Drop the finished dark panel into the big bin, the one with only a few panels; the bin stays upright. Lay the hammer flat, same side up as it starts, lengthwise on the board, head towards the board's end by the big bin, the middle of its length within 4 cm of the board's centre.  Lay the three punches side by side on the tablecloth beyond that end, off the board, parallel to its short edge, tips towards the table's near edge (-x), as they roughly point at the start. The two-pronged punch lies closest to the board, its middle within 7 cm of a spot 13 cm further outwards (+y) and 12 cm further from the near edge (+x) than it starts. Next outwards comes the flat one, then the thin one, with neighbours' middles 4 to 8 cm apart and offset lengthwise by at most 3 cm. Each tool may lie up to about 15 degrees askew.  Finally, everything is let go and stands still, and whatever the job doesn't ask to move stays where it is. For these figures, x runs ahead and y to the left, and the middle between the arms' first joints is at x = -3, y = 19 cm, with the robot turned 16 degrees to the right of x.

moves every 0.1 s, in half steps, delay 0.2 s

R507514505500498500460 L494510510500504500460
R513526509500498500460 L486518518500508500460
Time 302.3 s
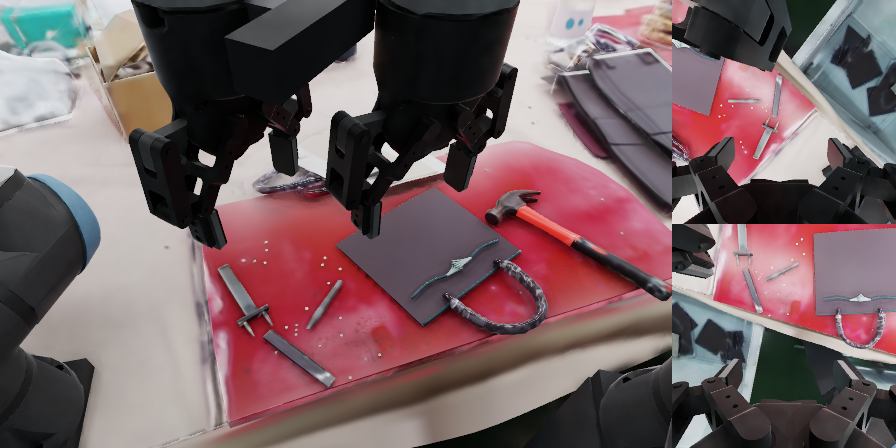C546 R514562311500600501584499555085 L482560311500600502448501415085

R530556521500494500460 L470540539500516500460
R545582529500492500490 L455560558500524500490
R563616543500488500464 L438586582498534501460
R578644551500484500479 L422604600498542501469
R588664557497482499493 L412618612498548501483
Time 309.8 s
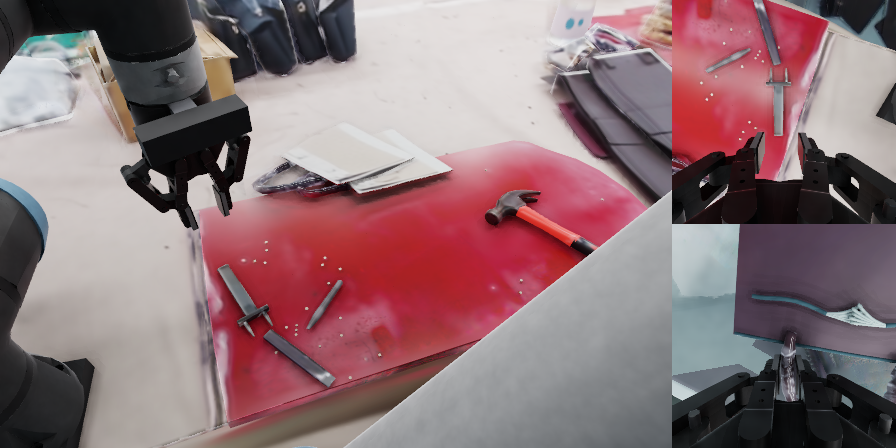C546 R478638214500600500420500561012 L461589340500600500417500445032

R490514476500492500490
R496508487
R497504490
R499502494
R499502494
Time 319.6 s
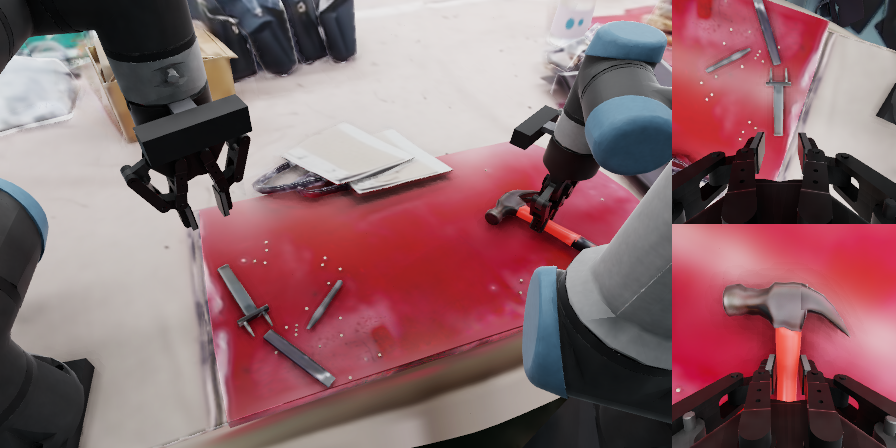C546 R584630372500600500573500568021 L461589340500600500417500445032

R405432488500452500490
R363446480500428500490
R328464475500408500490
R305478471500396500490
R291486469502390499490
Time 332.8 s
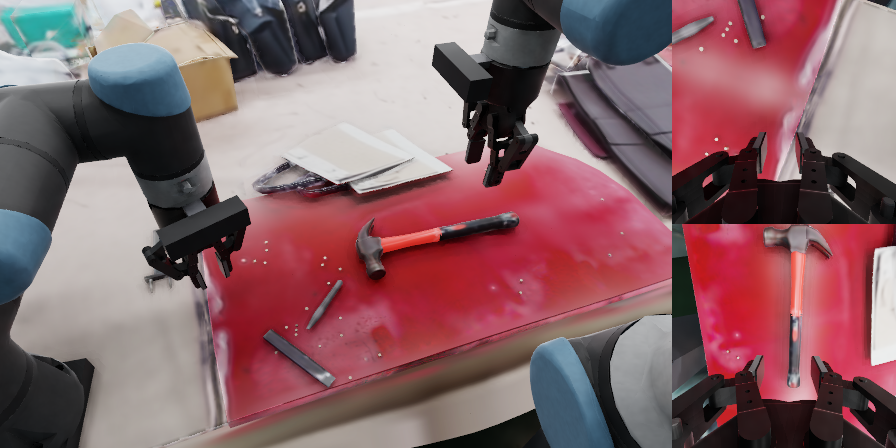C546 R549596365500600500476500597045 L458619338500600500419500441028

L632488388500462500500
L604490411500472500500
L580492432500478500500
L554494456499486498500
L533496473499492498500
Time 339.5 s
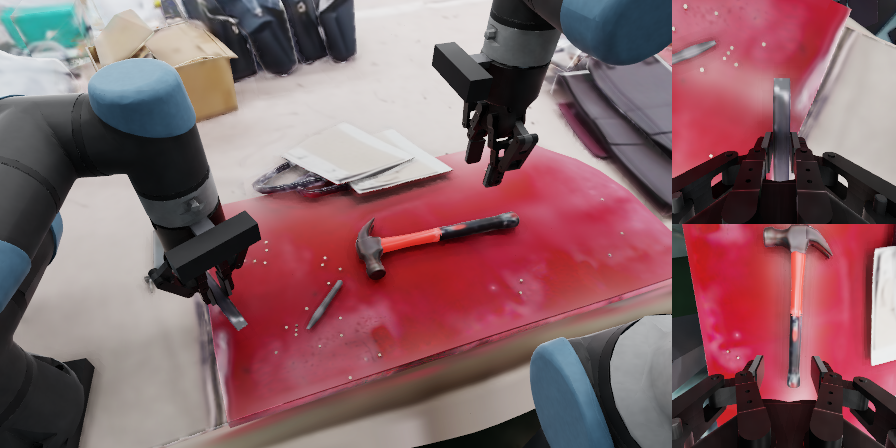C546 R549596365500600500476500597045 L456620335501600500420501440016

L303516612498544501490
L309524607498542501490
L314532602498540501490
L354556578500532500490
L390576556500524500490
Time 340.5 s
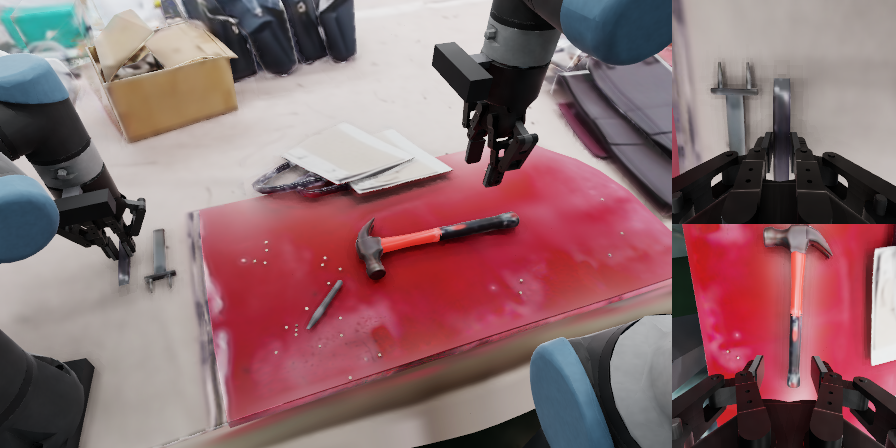C546 R549596365500600500476500597045 L412631362500600500404501471016

L494512496
L494508496
L494506496
L496504497
L496502497
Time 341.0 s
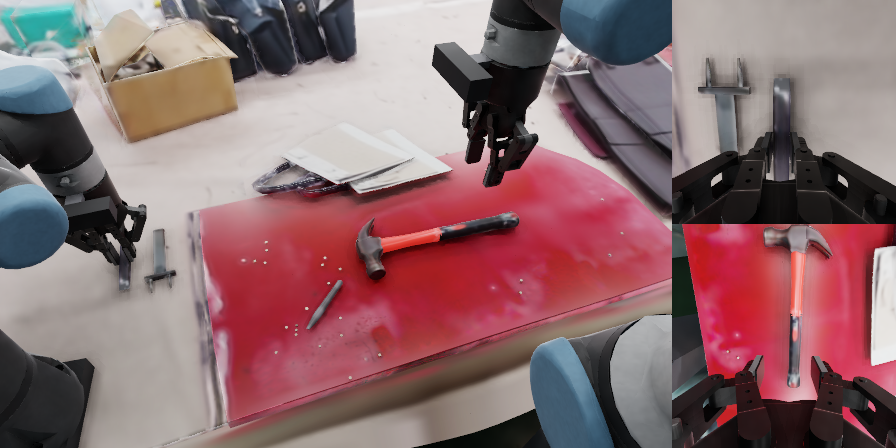C546 R549596365500600500476500597045 L411634362500600500404500471016

hold
hold
hold
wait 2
L501498502502500499514
L501498502502500499512
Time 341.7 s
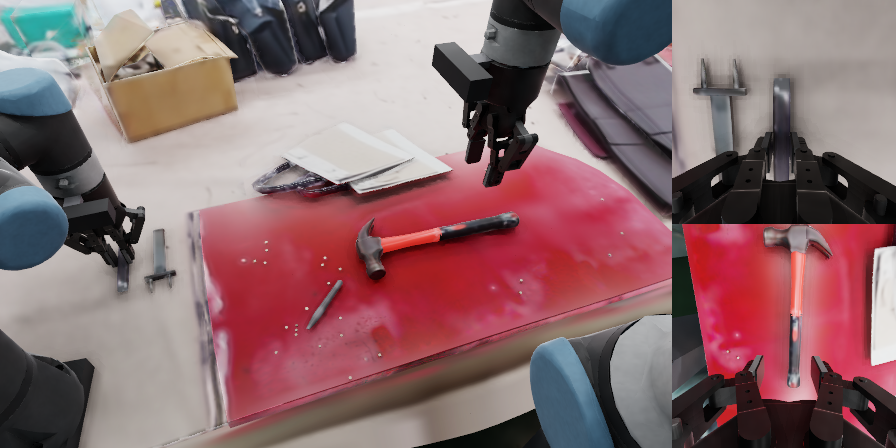C546 R549596365500600500476500597045 L411635362500600499404500471016

L501498502502500499512
L501498502500500500512
L500498500500500500511
L500500500
hold
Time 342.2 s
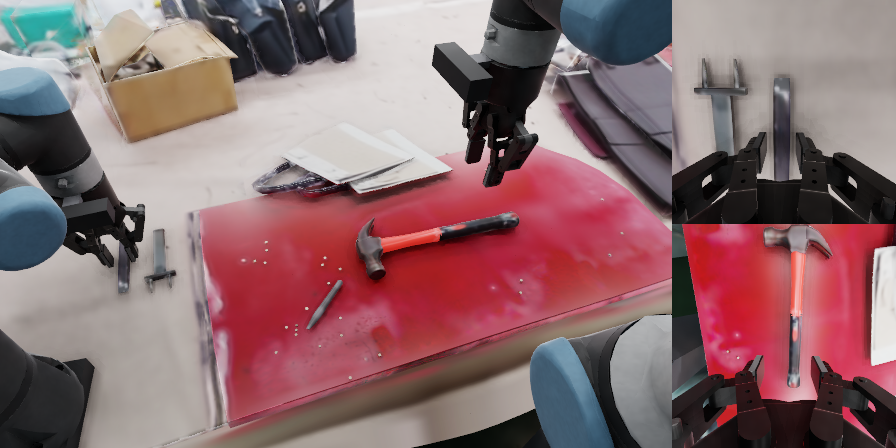C546 R549596365500600500476500597045 L411635362500600500404500471028

hold
L501482502
L501464502
L520432495500504500500
L538404490500510500500
L590410474500524500500
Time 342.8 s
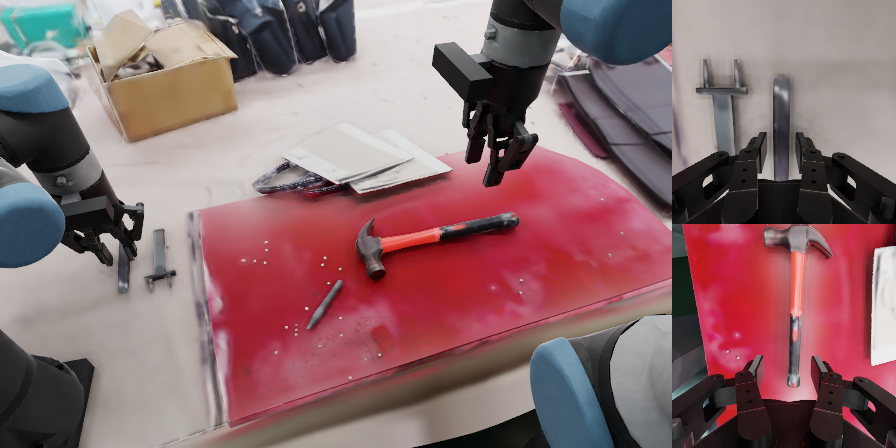C546 R549596365500600500476500597045 L411633362500600500404500471028

L636424460500538500500
L675446448500550500500
L702464439500558500500
L714476433502560499500
L722482431502562499500
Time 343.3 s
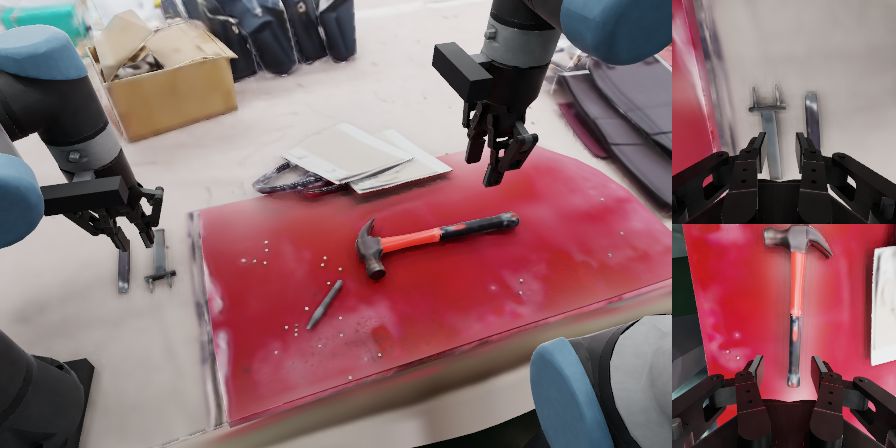C546 R549596365500600500476500597045 L425621358500600500401500485028

L726486429500564500500
L728488429500564500500
L728490429500564500500
L728490429500564500500
L708492434500558500500
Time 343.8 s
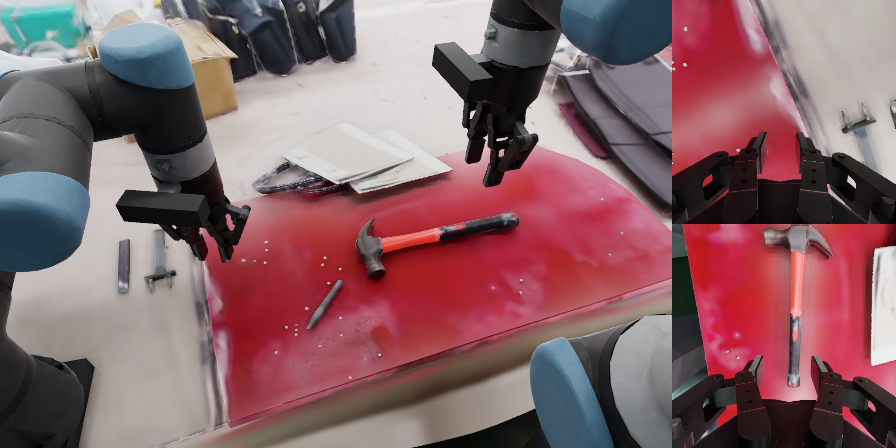C546 R549596365500600500476500597045 L458618348500600500401500517028

L690494438500552500500
L650496451500542500500
L617496463500532500500
L577498476500522500500
L548498485500514500500
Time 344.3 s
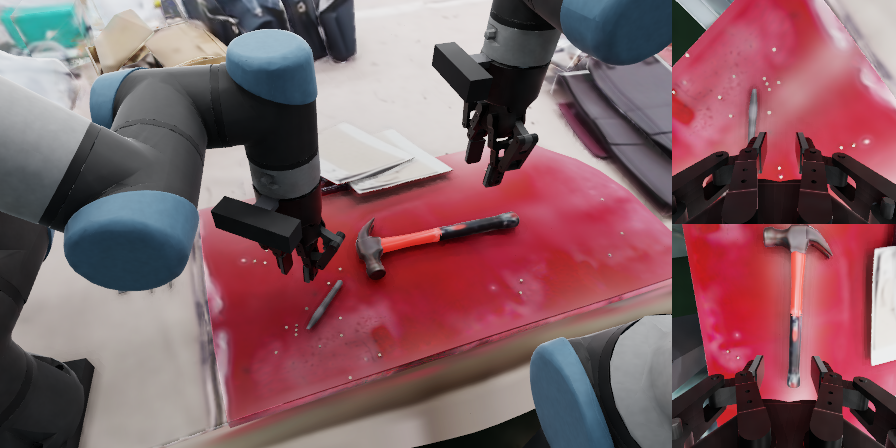C546 R549596365500600500476500597045 L487617339500600500410500544028

L527500491500508500500
L513500496
L507500496
L504500498
hold
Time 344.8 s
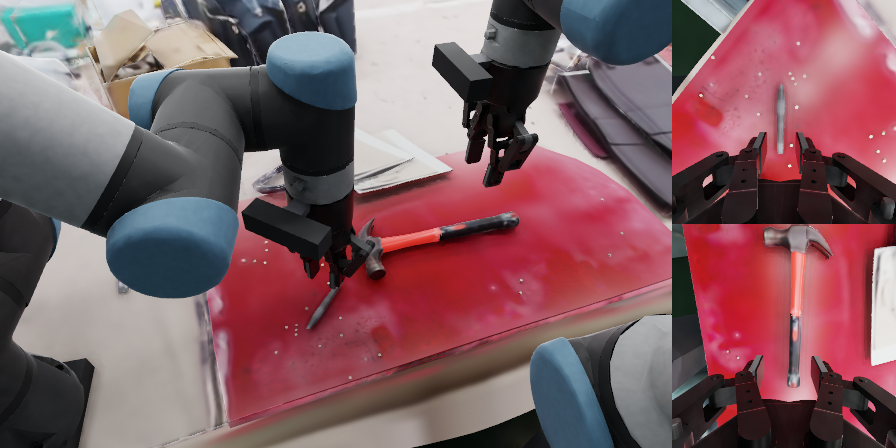C546 R549596365500600500476500597045 L495617337500600500414500551028

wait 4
L500516500
L498532501
L497558499
L497580499
L496578500
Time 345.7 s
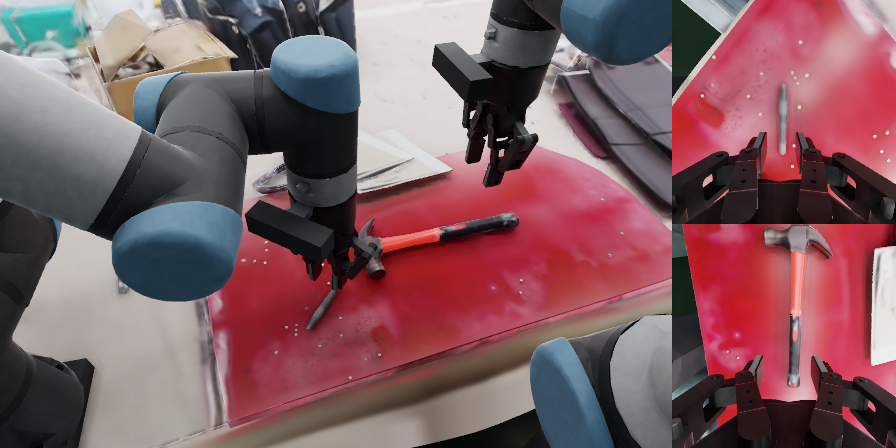C546 R549596365500600500476500597045 L495618337500600500414500551028

L496572500
L496550500
L496534500
L496520500
L496510500
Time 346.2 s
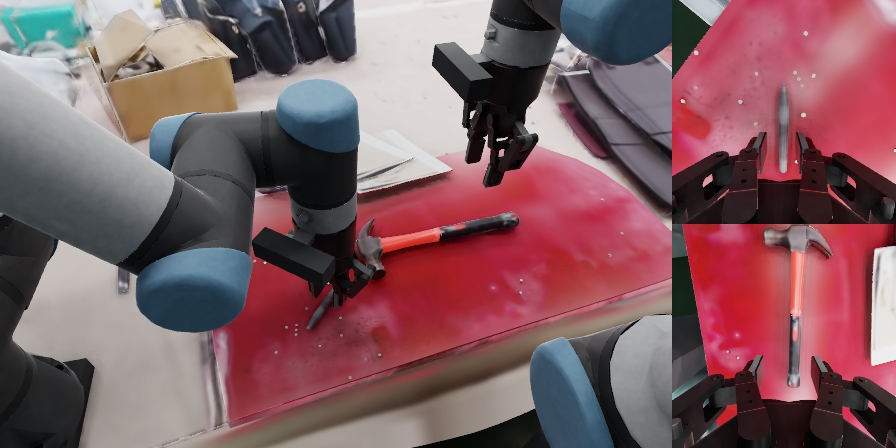C546 R549596365500600500476500597045 L495628337500600500414500551028

L496506500
L496504500
L496504500
hold
hold
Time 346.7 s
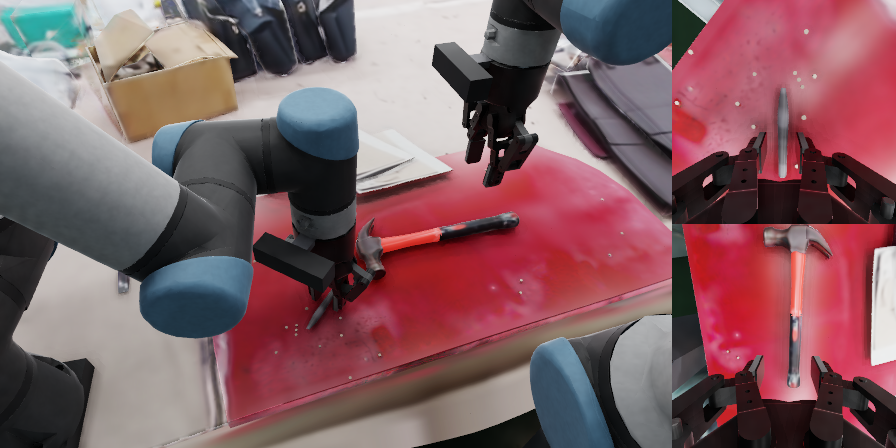C546 R549596365500600500476500597045 L495630337500600500414500551028

hold
hold
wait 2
L502496499500502500472
L500496500500502500472
L500496500500500500472
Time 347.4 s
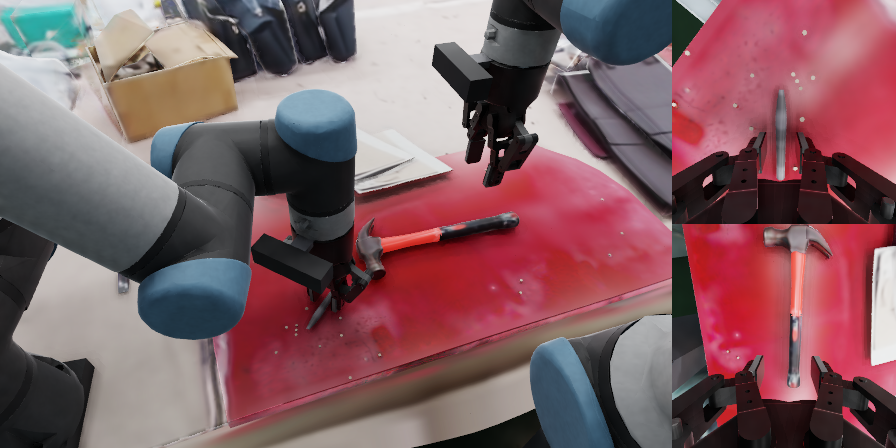C546 R549596365500600500476500597045 L495630337500600500414500551028

L503496501
L503496501501500497480
L503496501501500497493
L503496501501500497493
L502496499500500500493
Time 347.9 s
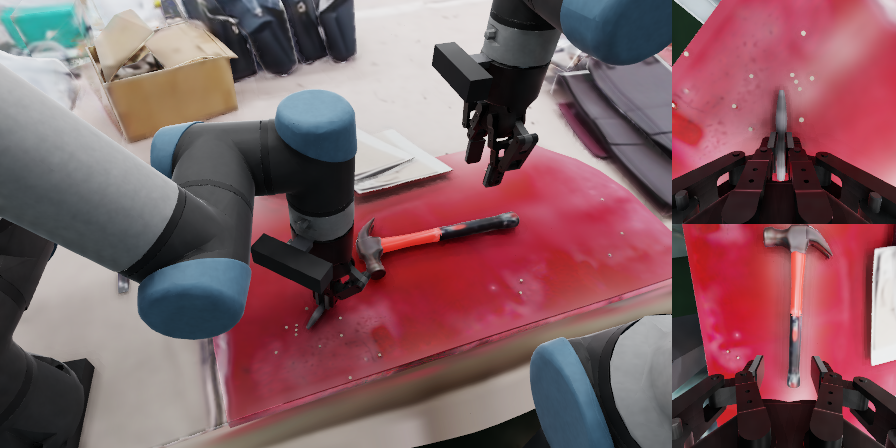C546 R549596365500600500476500597045 L494630337499600500414499551007

hold
hold
hold
hold
L503484501
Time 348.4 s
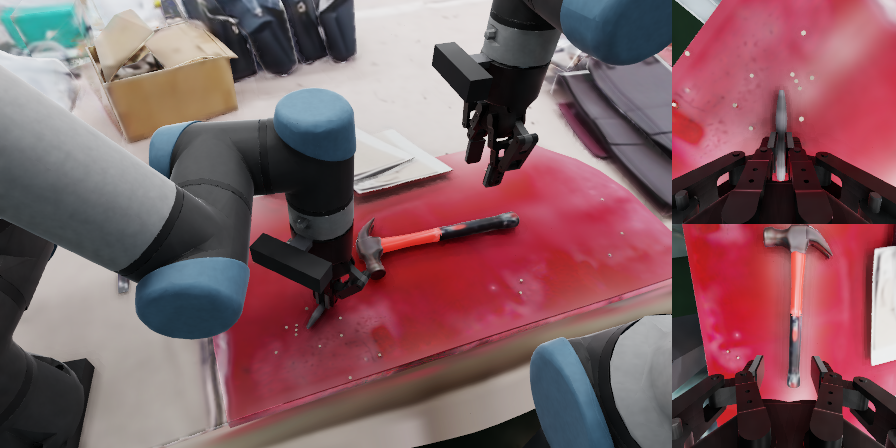C546 R549596365500600500476500597045 L495630337500600500414500551007

L503468501
L478446506499494498493
L454428511499488498493
L403440525499476498493
L358458538500466500493
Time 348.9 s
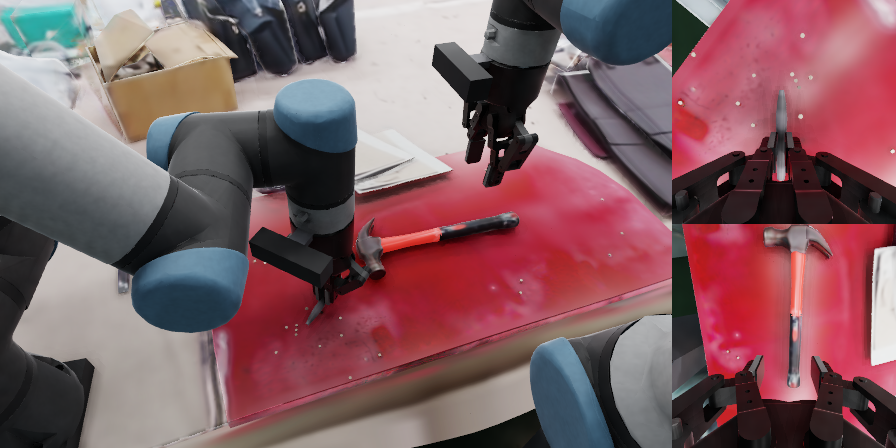C546 R549596365500600500476500597045 L494627337500600500414500551007

L323482547500456500493
L300498551500452500493
L288508555500448500493
L282512555500446500493
L279516553501446502493
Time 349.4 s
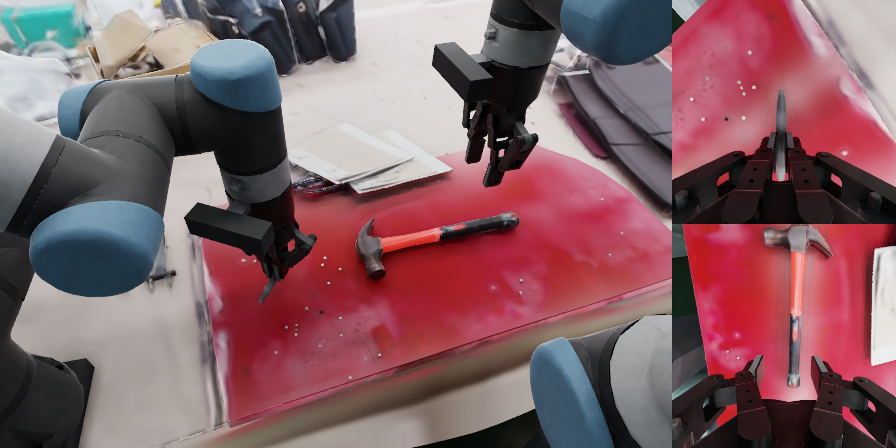C546 R549596365500600500476500597045 L474620342501600500406500535007

L278516551501446502493
L276516547499446503493
L275516546498446501493
L275516541498446501493
L275516537498446501493
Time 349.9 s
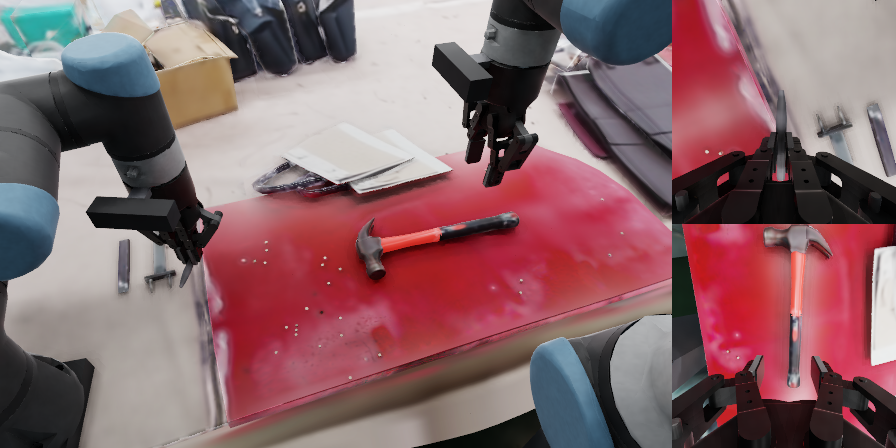C546 R549596365500600500476500597045 L442621351500600500400500508007

L281526531500448500493
L289534528500450500493
L333556517500462500493
L374576511498472501493
L421578503498482501493
